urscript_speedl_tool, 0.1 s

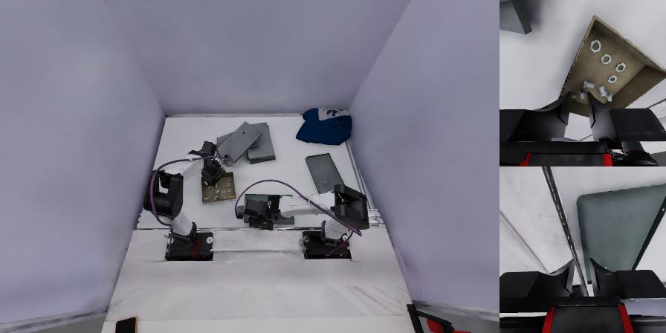R 74 928 238, -18 98 7, 13 -5 99, 32. L -189 928 450, 21 97 15, 61 0 -79, 34. Camera 969, 0 87 50, 100 0 0

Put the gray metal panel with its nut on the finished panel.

speedl(in_tool([-0.025, 0.003, 0.009, 0.20, 0.02, 0.05]), a=5) # right
rq_move(163) # right
speedl(in_tool([0.001, 0.004, 0.004, 0.00, 0.00, 0.00]), a=5) # left
rq_move(160) # left
